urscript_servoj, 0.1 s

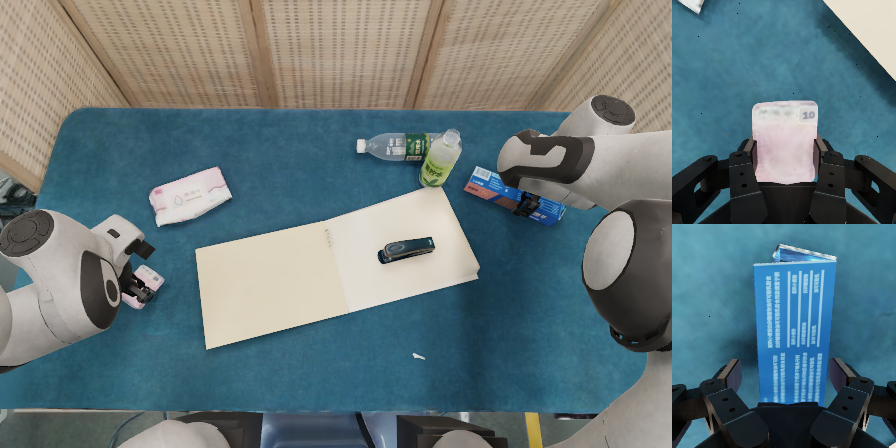R joints -14 32 -3 -118 3 150 48, 562 -427 27, 0 0 -100, -92 38 0, 78. L joints 40 1 -15 -165 0 165 13, 319 397 58, 0 0 -100, -54 -84 0, 45. Camera 153 6 883, 36 -1 -93, 3 -100 2
servoj([-0.2452, 0.5549, -0.0525, -2.0593, 0.0506, 2.6156, 0.8407]) # right
rq_move(21) # right
servoj([0.6952, 0.0100, -0.2570, -2.8746, -0.0051, 2.8847, 0.2213]) # left
rq_move(121) # left

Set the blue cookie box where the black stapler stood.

servoj([-0.2439, 0.5457, -0.0540, -2.0715, 0.0495, 2.6150, 0.8429]) # right
rq_move(19) # right
rq_move(241) # left
